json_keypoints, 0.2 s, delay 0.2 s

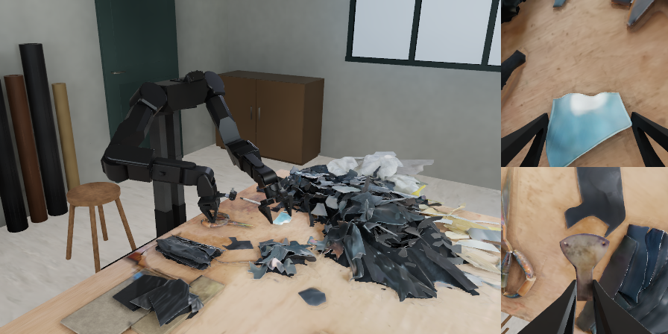R 432 -328 90, 13 7 -99, 46 -89 0, 17. L 577 -74 30, 47 -12 -88, -45 -88 -12, 88. Camera 1361 -1484 835, -52 78 -34, 83 55 0
{"right": {"points": [416.2, -336.6, 208.7, 423.3, -312.3, 90.0, 440.3, -344.7, 90.0]}, "left": {"points": [521.2, -59.5, 135.4, 552.7, -121.1, 23.6, 601.6, -26.2, 36.8]}}

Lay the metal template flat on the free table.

{"right": {"points": [416.3, -336.4, 209.0, 424.7, -315.2, 90.2, 439.2, -343.1, 90.4]}, "left": {"points": [522.9, -50.6, 129.3, 551.7, -114.1, 14.6, 606.7, -9.0, 33.1]}}
